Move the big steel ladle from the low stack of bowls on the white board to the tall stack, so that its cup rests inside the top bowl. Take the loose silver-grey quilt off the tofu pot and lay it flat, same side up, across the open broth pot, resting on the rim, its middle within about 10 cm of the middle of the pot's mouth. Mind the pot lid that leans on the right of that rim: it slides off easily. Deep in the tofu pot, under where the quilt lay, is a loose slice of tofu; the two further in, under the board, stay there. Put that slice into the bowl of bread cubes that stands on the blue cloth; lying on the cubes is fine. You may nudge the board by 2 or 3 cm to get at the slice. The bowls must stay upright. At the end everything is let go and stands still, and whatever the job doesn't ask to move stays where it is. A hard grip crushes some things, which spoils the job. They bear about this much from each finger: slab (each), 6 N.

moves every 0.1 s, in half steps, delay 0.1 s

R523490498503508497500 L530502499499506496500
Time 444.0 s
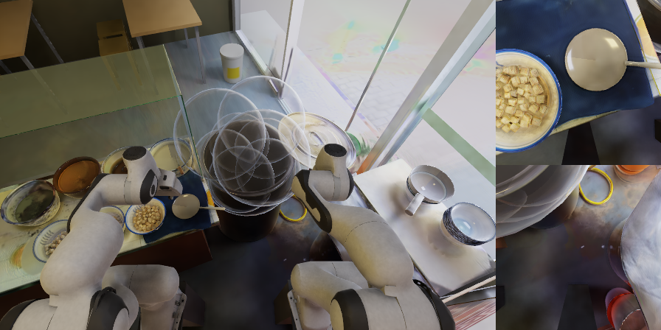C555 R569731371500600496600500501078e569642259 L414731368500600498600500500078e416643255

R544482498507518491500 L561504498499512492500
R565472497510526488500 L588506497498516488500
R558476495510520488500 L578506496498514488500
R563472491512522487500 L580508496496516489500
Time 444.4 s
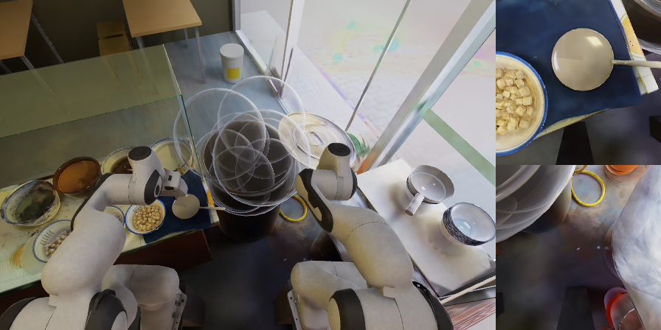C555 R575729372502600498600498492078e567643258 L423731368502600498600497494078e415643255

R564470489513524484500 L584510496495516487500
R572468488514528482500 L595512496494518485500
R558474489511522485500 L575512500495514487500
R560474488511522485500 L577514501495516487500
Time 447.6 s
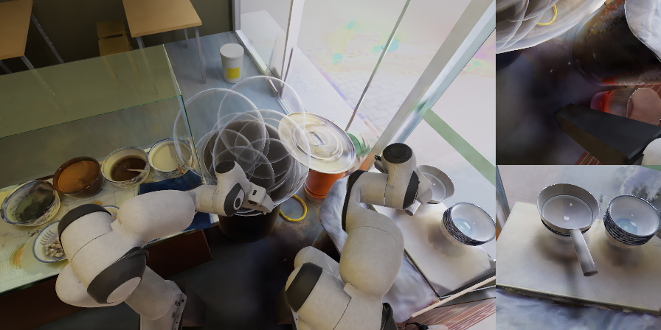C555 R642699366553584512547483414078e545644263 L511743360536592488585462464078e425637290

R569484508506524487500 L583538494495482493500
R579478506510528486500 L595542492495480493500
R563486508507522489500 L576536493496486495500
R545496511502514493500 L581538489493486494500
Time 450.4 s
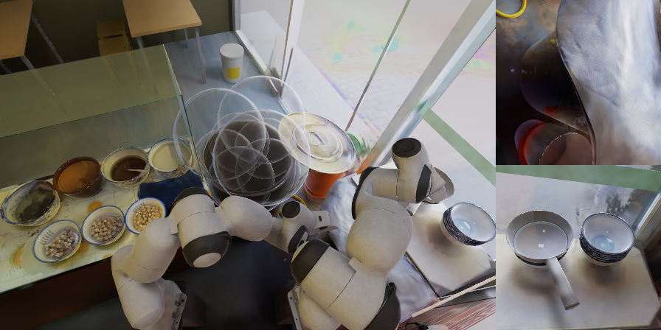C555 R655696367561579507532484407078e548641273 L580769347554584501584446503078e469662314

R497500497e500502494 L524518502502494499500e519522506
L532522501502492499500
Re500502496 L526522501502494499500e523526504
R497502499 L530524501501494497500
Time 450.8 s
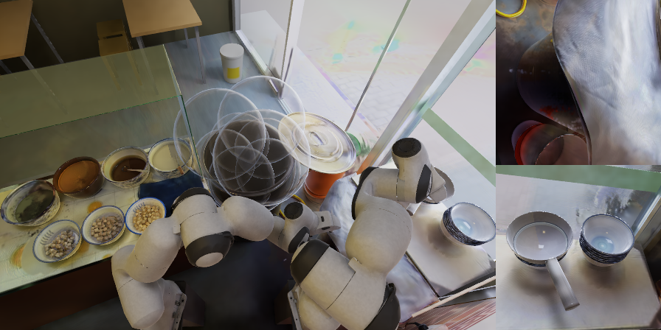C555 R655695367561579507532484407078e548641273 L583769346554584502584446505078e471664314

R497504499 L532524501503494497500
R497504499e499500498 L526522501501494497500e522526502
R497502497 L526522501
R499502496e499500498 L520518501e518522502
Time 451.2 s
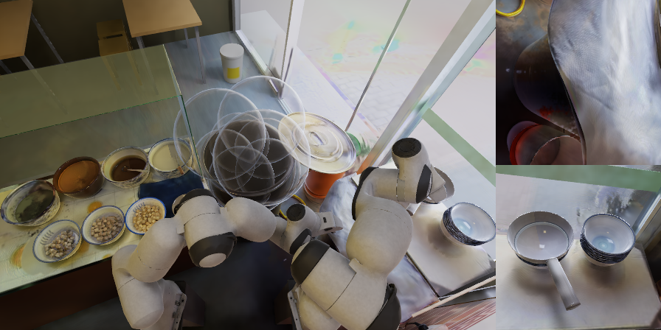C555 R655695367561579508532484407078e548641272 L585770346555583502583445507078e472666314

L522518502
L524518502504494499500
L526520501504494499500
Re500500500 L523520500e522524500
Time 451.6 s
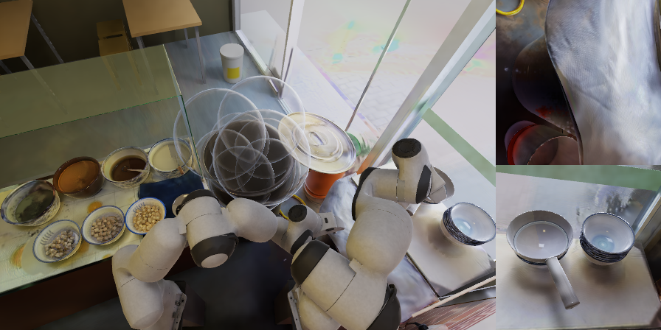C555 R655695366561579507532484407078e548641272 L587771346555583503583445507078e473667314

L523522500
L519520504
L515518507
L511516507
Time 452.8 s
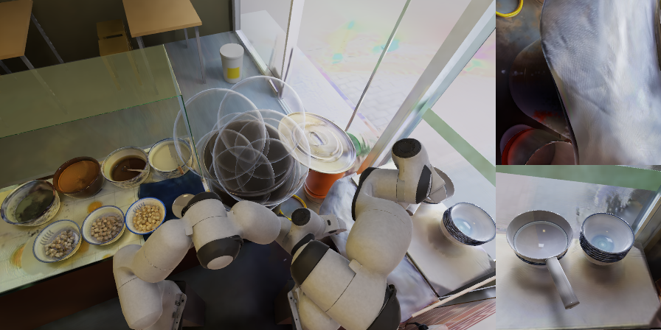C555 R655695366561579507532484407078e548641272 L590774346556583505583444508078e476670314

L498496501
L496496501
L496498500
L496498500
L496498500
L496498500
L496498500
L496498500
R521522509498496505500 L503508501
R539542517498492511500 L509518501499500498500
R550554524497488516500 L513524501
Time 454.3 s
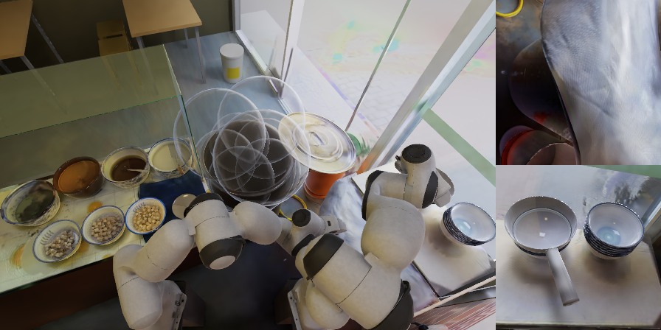C555 R662706366553584508540484410078e557638277 L591777346556583506582444508078e478673315

R582570559499484526500 L537540501500500494500
R577564556500484523500 L535536502500500494500
R581566555500484523500 L536536504500500494500
R583570554498484524500 L536538504500502494500
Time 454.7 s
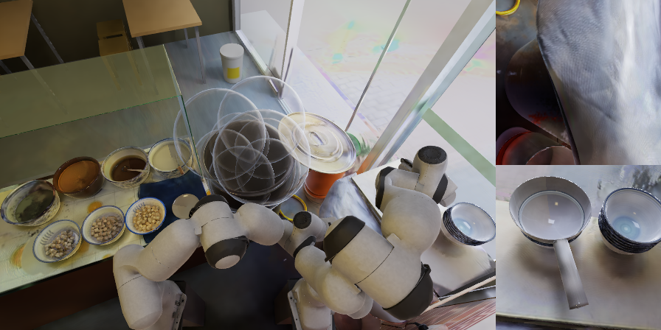C555 R670715371543590510548486413078e568637286 L594782347557582506582443509078e481678316

R577564552500486522500 L536534504500502494500
R583568554499484520500 L536536504500502494500
R585572556499484520500 L536538506500502494500
R582568552499486520500 L534536506502502493500
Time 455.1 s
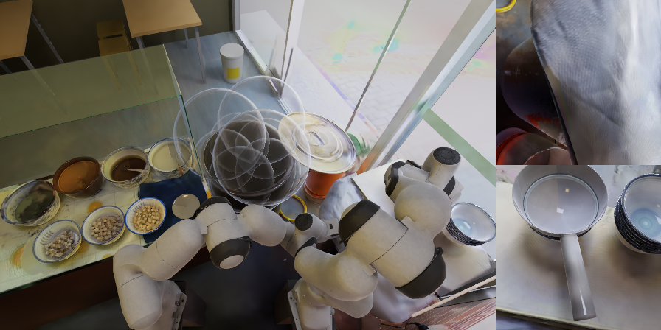C555 R678723374532594510556490418078e578637295 L597787347558581506581442509078e483683317

R586570551499486520500 L534536506502502493500
R583570550499486520500 L534536504502502493500
R579568545499486520500 L532534505502502493500
R565552537499490515500 L527526505502502493500
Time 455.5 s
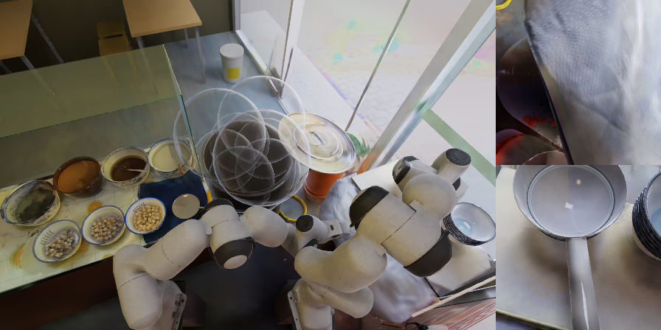C555 R685731378525596511562493422078e586639304 L600790347559580506580441509078e485688318

R559548531499492513500 L523518504
R553542527500494513500 L518510502
R549538527503494514500 L514506503
R546536525503494514500 L511504502
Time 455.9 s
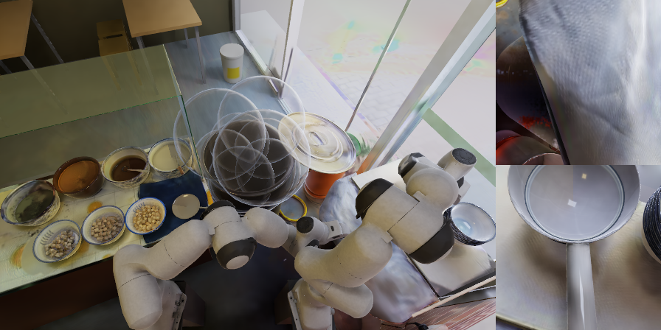C555 R691737381519598509566494425078e593643311 L602793348560580506579439509078e486691319

R543534524504496511500 L511504502
R539534524504496509500 L509504501
R535532525504496509500 L505506502
R533532524504496511500 L503504503
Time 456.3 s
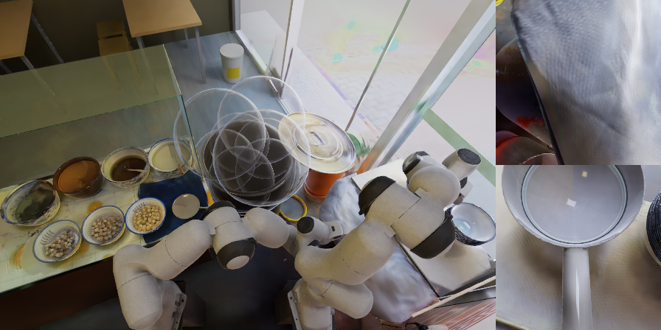C555 R694739382516598508567495426078e596645314 L603793347561579506578439508078e486692319

R533532526506496511500
R530528523505496509500
R527526522507498508500
R522522519507498508500
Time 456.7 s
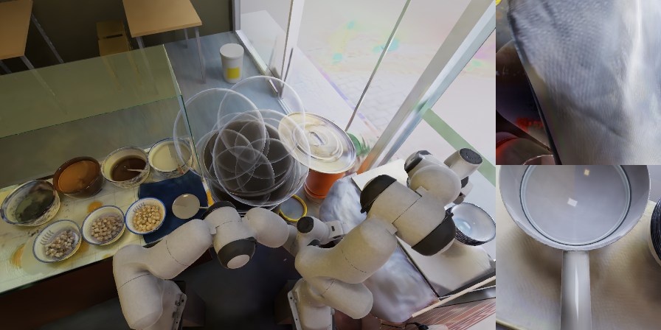C555 R696741383514599507568496427078e598646316 L603793348562578506578438508078e487693319

R520520518507498506500
R519518516507498506500
R519518516507500506500
R518518514507500506500
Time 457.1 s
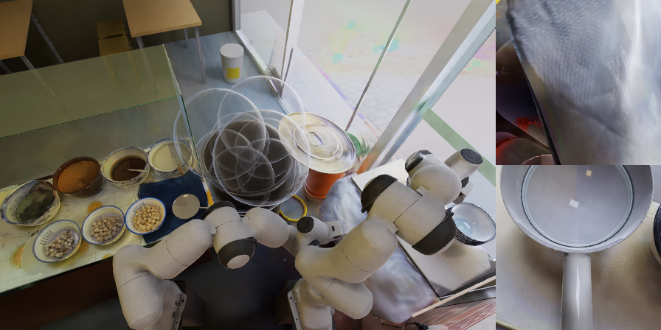C555 R697741384513599509569498428078e599647317 L603793348562578506578438508078e487693319

R514514510
R509508507
R501502504
R496496501
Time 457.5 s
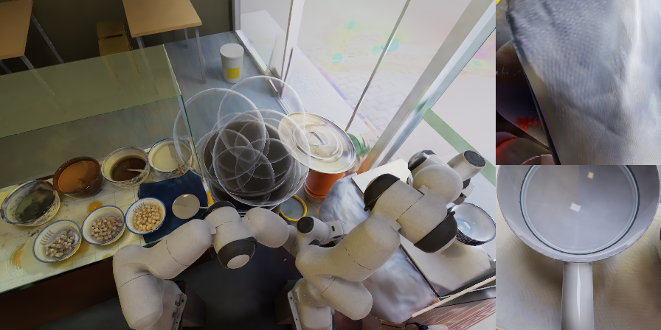C555 R700744385511599510569500427078e602649319 L603793348562578506578438508078e487693319

R494492500
R495494498
R494494496
R494494496
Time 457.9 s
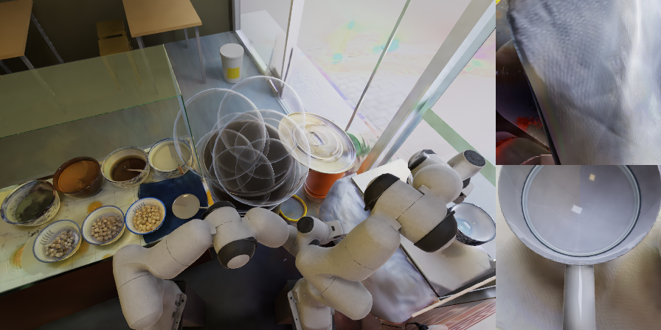C555 R700744386511599511569500428078e602649319 L603793348562578506578438508078e487693319

R494496496
R494494496
R494496496
R494496496
R494496496
R494498496
R494500496
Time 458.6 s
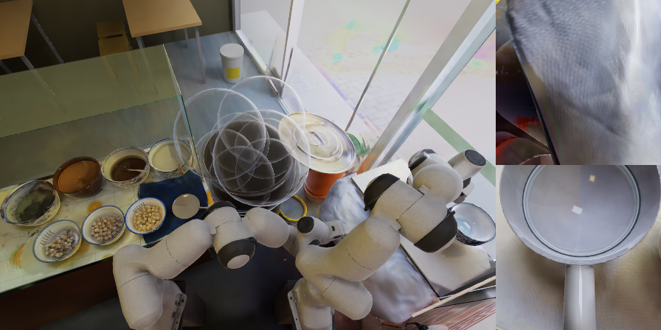C555 R699743386511599511569500428078e602649319 L603793348562578506578438508078e487693319

R496502495 L496502500
R497502497 L496502500
L496502500
hold
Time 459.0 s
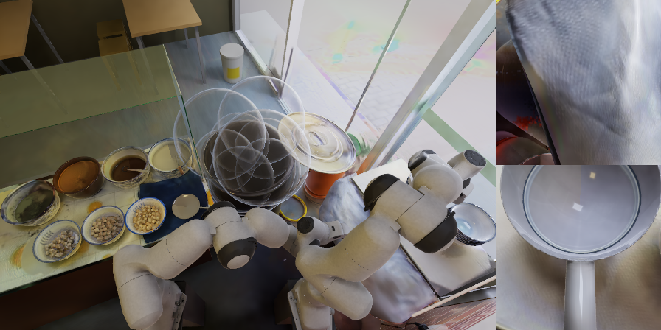C555 R699743385510599511569501428078e601648318 L603793348562578506578438508078e487693319

hold
hold
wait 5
R507530506 L511518502501500487500
R510560509 L520536503503500473500
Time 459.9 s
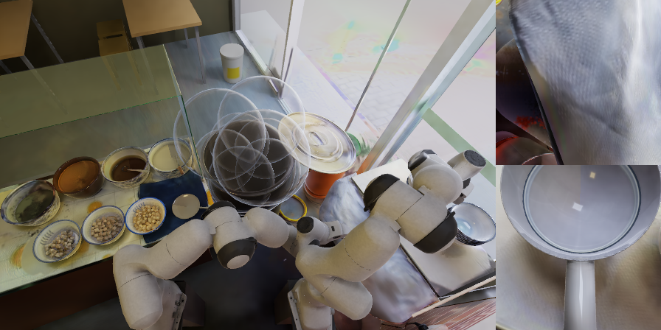C555 R699743385511599511569500427078e601649318 L603793348562578506578438508078e486694321

R512566510 L523540504502500471500
R516586515 L531558508503498463500
R520592520 L538560516503498458500
R519584523 L542550520502496461500
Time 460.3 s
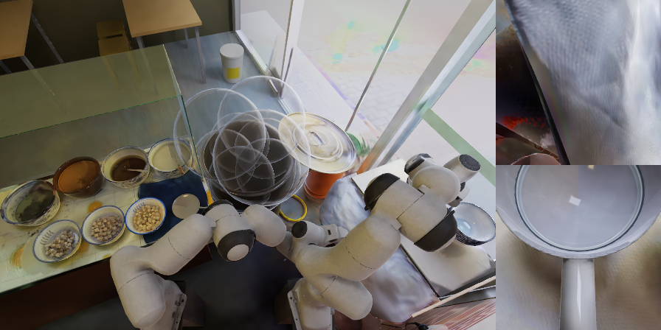C555 R699751385511599510568500427078e603651320 L604798345571570505570428505078e485702326

R519578521 L545546530501494470500
R520566520 L544538532502494478500
R520556518 L547526529502494482500
R522542518 L543512522503494484500
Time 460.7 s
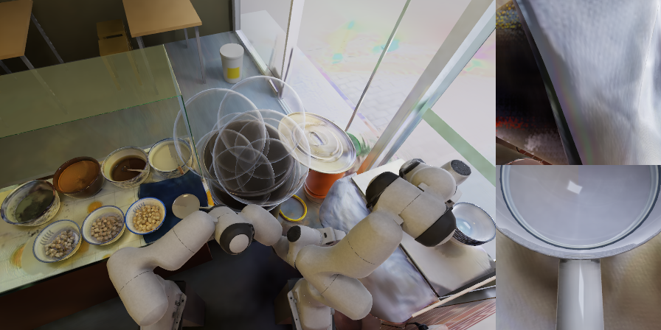C555 R699761386511599510568499427078e606654324 L607805346577563505563423506078e484714331

R522538518 L539510519504496488500
R522534518 L534510517503496490500
R522536518 L532512518503498490500
R522538518 L530516518502498493500
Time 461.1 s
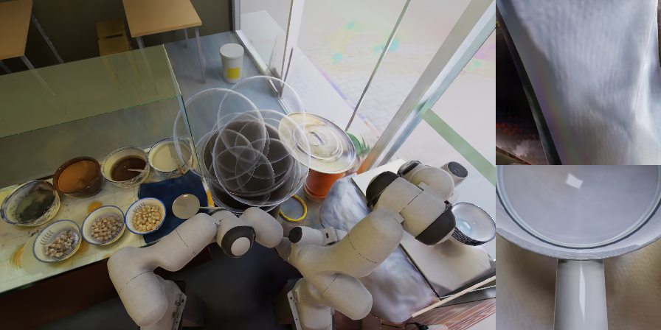C555 R699763386512599510568499427078e608655325 L611805346579561506561421506078e485719330

R522538518 L529518519502498493500
R522540518 L529520521502498493500
R522534518 L525516521502498493500
R521528516 L520514518502498495500
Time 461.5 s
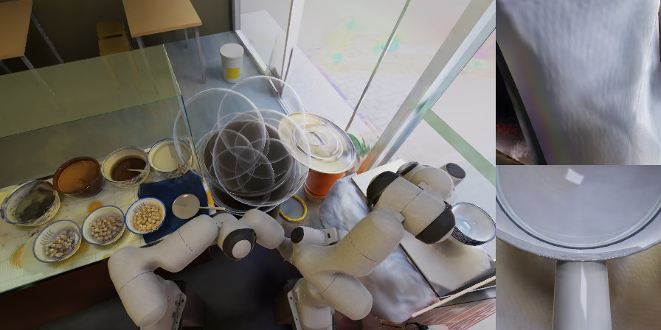C555 R700766386512599510568499427078e609656326 L613807347579561506561421506078e486721328

R521522516 L517512517502498495500
R520518514501498502460 L515510518502498495460
R520518514501498502460 L513508518502498495460
R518518514501498502460 L512508519502498495460
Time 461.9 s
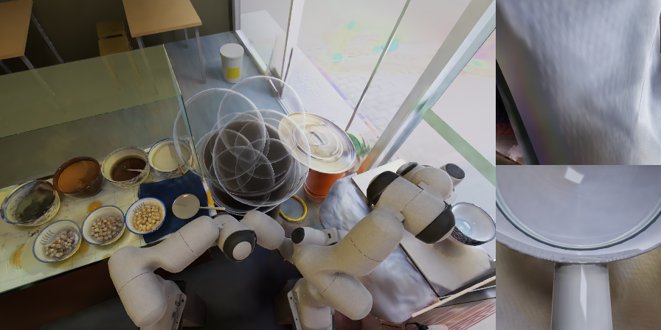C555 R700767387512599510568499427042e609657326 L614807347579561506560420506042e487723328

R517518511501498502460 L509510518502496495460
R512516508501500502468 L506508517500496496469
R509514507501500502468 L506504517499496496471
R507510506501500502468 L506504517497496499472
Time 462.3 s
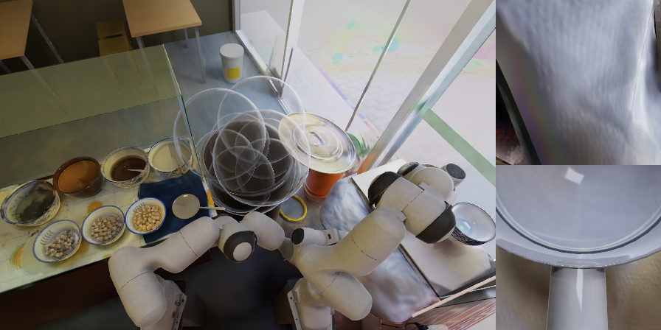C555 R702768388511599510569500427032e611658327 L614807347580559507559420504027e487724327

R503508503 L506504515497496499473
R501506502 L506504515497496499473
L506504515
L506504515
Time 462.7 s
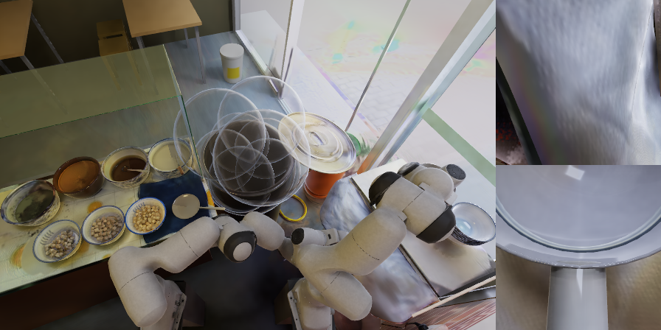C555 R703769388511599511569500427032e612659327 L614807347580559507559420504027e487725327

L506504515
L506504515
L506504515
L506504515
L506504515
L506504515
L506504515
L506504515
L506504515
L506504515
L506504515
R496480501 L502486516
R496462501 L499470515497496497490
R496446501 L494450517498496494490
R496430501 L489432517498496494490
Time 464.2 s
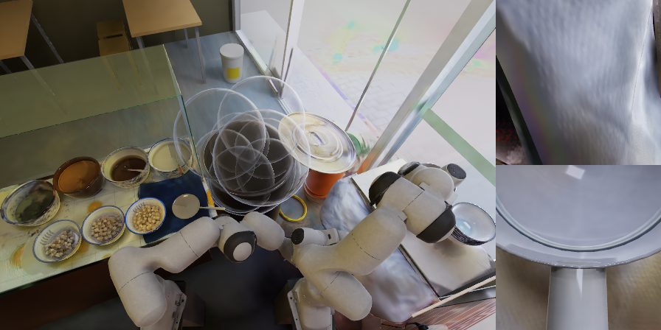C555 R702768389510599510569501427032e611659327 L614807347581559508559419504026e486723328

R496410500 L482402520497498493490
R496392500 L474378523497498493476
R495380498 L467362525497500493478
R493376494 L459358526500500494481
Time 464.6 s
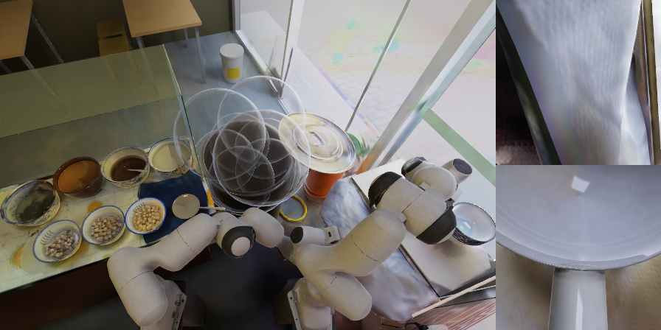C555 R703759390508599511569502428014e609656325 L614796348583555508555416505015e484717331

R494380489498502494486 L449362528500500496484
R494388485496502495500 L440368523500500496486
R499408475493502494500 L437376515499496496488
R500500500500500500500 L500500500500500500489
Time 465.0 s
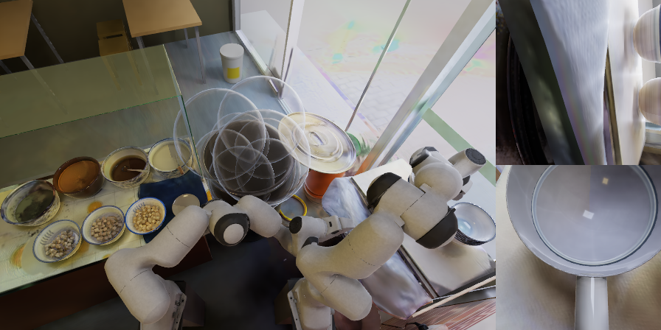C555 R702743392508599514570505429000e606653322 L611778353585552508552414505009e480706336

R500500500 L500500500500500500490
R502512499 L507516495500500500491
R505502496 L506508500501500497491
R510494492 L506498504
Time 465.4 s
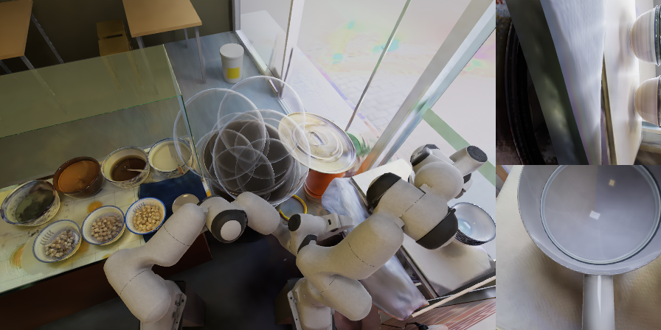C555 R701744393506599514571505429000e605652321 L611779352585553507552415505009e479703337

R512490491 L505492507
R512490491 L502490506
R510490492 L502490506
R508492493 L502490506
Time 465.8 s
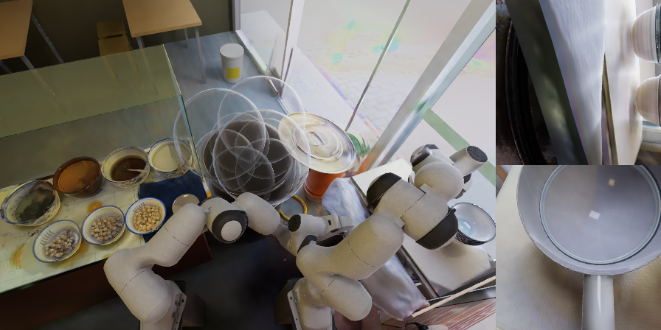C555 R701744392506599514570505429000e606652321 L611779352585552507552415505009e479704337

R504494494 L501490504
R503496497 L500492504
R501496497 L499494503
R499498496 L499496503
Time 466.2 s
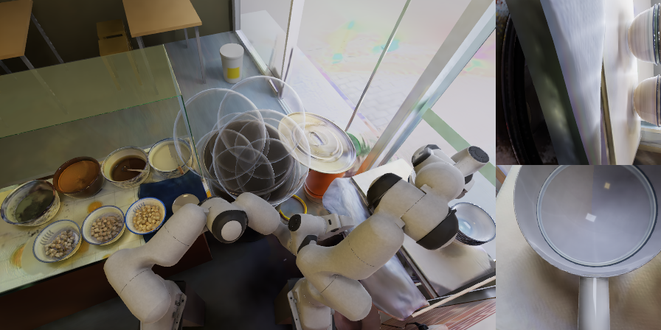C555 R702743392507599514570505429000e606652321 L611778353585552507551414505009e479704337

R499498496 L499496503
R499498496 L499498503
R497498497 L498498501
R497498497
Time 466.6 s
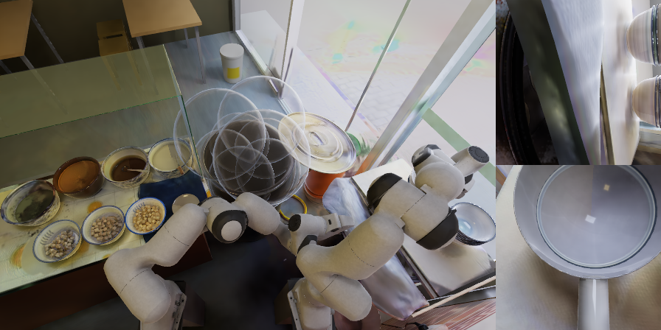C555 R702743392507599514570505429000e606652321 L611778353586551508551414505009e479704337

R499512492496500500540 L484472502
R502524489494502500540 L468446501500498500491
R502530489493502503540 L463438499
R504538488493502503540 L453422501501496502491
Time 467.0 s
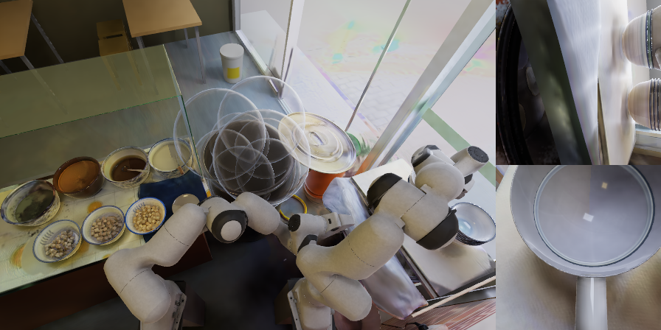C555 R702744391508599513569504428046e606652321 L611774354586549510549413505008e478701337

R509544490491502504532 L446412505499494503492
R512546491491502504518 L445410506499492503492
R512550493491502504500 L442404509497488503492
R515550494491502504500 L442400511497486503492
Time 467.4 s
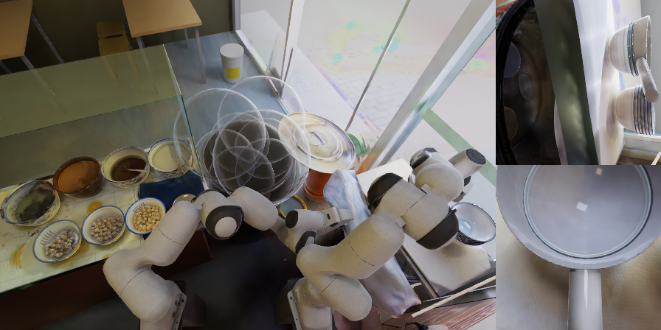C555 R702749389506599509569502427076e607653322 L607763356587548513548412505007e475692337

R516548496491502504500 L444402510497486503492
R516548498490502502500 L439404514496486501492
R517548500490500502500 L434410518496486501492
R519546504492500501500 L432422519496486501492
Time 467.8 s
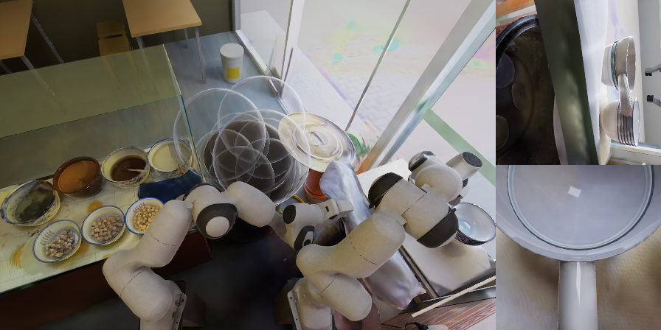C555 R702754387505600505568500427076e609655323 L602749360587547519546412508007e470680335

R519548506 L424432526497486503492
R518550508 L417438529497486503492
R519548510 L419446529497486503492
R519548510 L412454533494486502492
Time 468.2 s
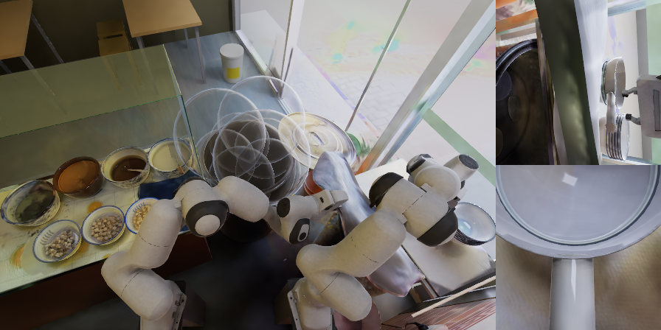C555 R703759387505600504568500427076e610657325 L594740367585546525545411510007e464672334

R519548510 L408462535494486502492
R517548511 L405468538496486501492
R517538511 L423478523497490503492
R515538511 L423480523497492503492
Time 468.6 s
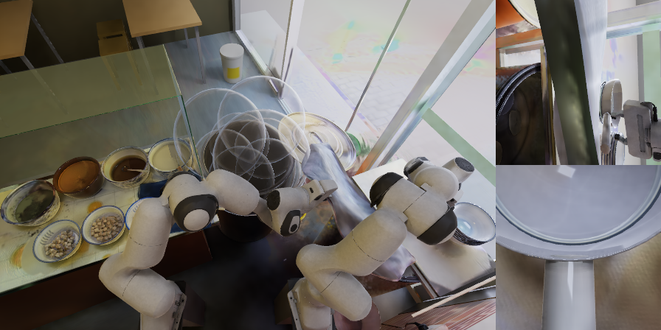C555 R703764387505600503568499427076e612659326 L583735376583546530544411514007e457666335

R515540511 L423480523496492501492
R515542511 L417476529498490501492
R515540511 L427478523498492501492
R513532512 L424478526500492500492
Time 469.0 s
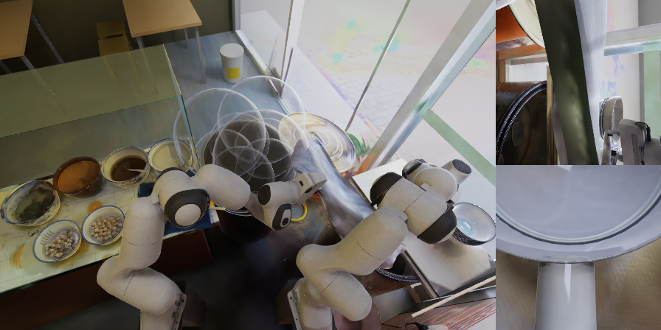C555 R703768387505600503568499427076e613660327 L574734383582547534543412518007e450663337

R513524512 L423478527500492500492
R513518512 L416476532500492500492
R513514512 L427480523498494501492
R513514512 L426480526499494503492
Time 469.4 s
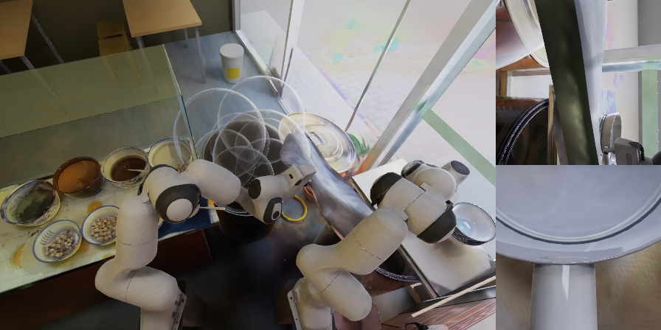C555 R704769387505600503568498427076e614661328 L565732390580546538542411519007e444661338

R511514511 L424480526499492503492
R507512508 L420478532499492503492
R504508505 L435482520499494503492
R501502502501502502460 L432484524499494503492
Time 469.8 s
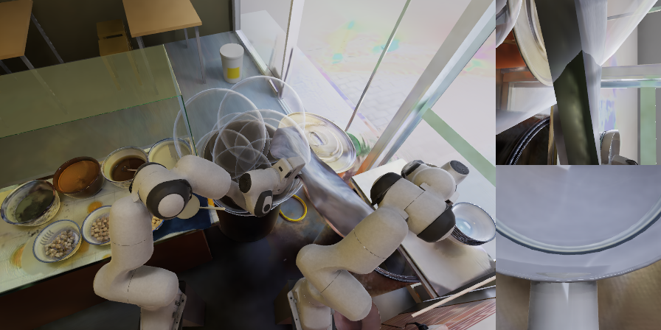C555 R705771388505600502568498427076e615663329 L554730399578545543540411522007e437659339

R500496500501502502460 L431486526499492503492
R497494499501500502460 L427486532499492503492
R497494497501500502461 L441486520499494503492
R497494497501500502465 L441488524499494503492
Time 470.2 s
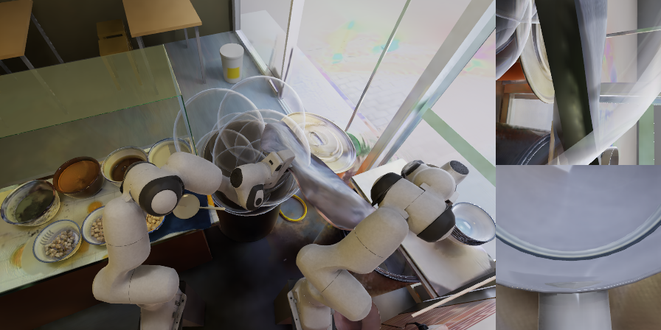C555 R705772389505600503568498427036e616664329 L545729407576545547539411523007e432658340

R497494497501500502465 L440490529499496503492
R497494497501500502465 L436492535499496503492
R497494497 L431496543497496503492
R497496497 L431502550497496503492
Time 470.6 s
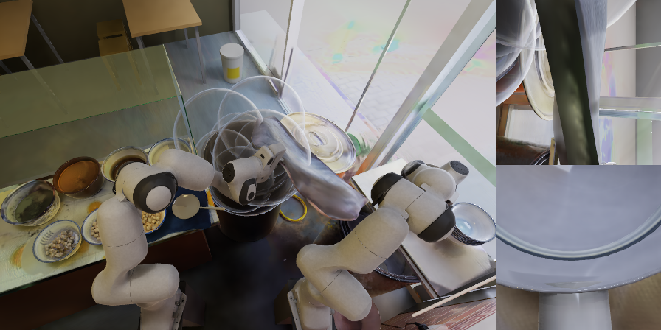C555 R705771389505600503568499427036e616664329 L536728415574545550538411524007e426658341

R497496497 L440504546496496501492
R497496497 L446508548496496500492
R497496497 L456512549
R497496497 L465512548497498497492
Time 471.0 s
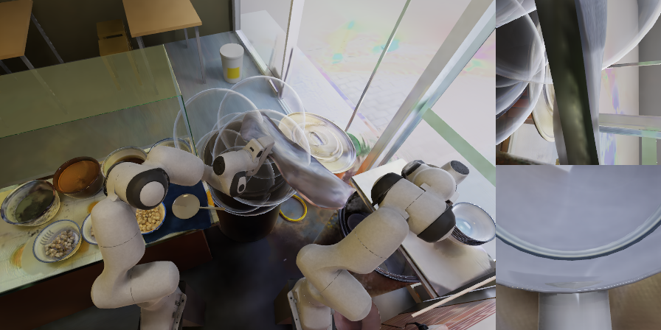C555 R705771388505600503568499427036e616664329 L525729424571546554539411526007e421658342

R497496497 L482506537
R497496499 L487502533
R497496499 L492500529
R497498499 L492500529497502499492
